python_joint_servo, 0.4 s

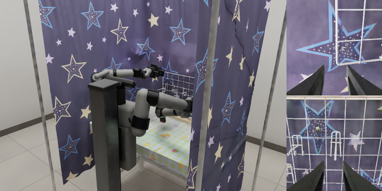R joints -68 41 -89 -116 -108 20 -75, 565 -44 146, 97 -12 -20, 12 99 -1, 27. L joints 40 144 91 -109 43 32 -13, 653 104 379, 95 -24 -20, -19 4 -98, 32. Torso joints 450. Base. Camera -954 -838 857, 77 53 -34, 57 -82 0
right.servo_j([-1.190, 0.724, -1.553, -2.033, -1.879, 0.354, -1.311])
right.gripper.move(0.027)
left.servo_j([0.693, 2.507, 1.596, -1.906, 0.749, 0.561, -0.225])
left.gripper.move(0.032)
torso.move(0.450)
base.move(0.000, 0.000, 0.000)

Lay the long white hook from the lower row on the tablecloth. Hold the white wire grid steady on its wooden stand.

right.servo_j([-1.167, 0.685, -1.503, -1.940, -1.854, 0.343, -1.245])
left.servo_j([0.707, 2.605, 1.583, -1.795, 0.762, 0.540, -0.204])
